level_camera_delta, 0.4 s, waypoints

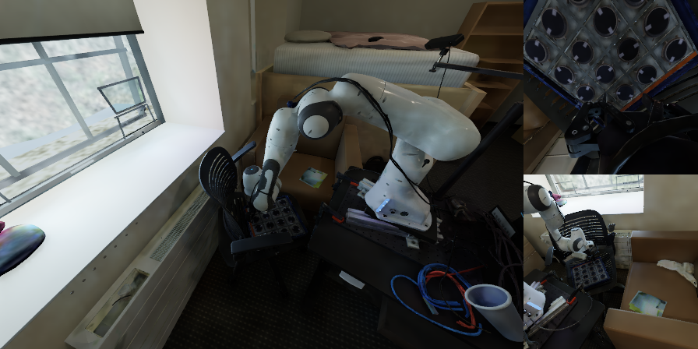R -35 862 649, 4 100 1, -47 2 -88, 79. Camera 618, 0 65 76, 100 0 0

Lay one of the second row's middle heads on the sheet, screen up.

R563494515500500499501
